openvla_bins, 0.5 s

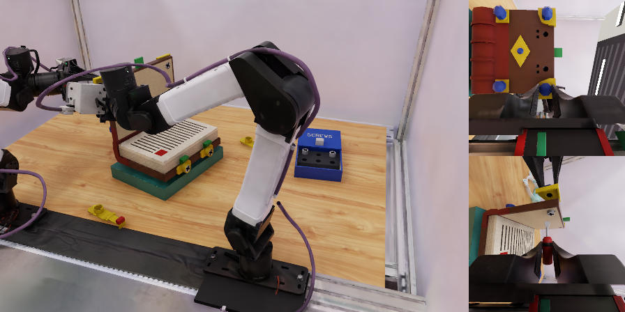R -231 -134 936, -38 -31 87, 15 -95 -28, 21. L -336 -180 1012, 96 -15 23, -1 -86 -52, 27. Camera 623, 0 -86 -52

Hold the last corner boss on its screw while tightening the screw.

126 127 129 143 132 118 0 130 130 127 128 128 128 0
